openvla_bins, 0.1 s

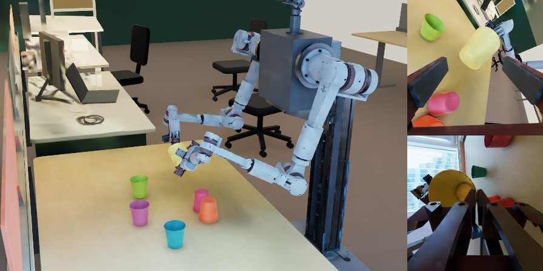R -110 81 1997, 11 63 -77, -7 77 63, 3. L -79 89 1865, -25 5 97, 49 -85 17, 77. Camera 954, 0 -94 -34

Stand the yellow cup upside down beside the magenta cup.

126 130 123 110 141 119 0 122 129 125 152 124 133 254
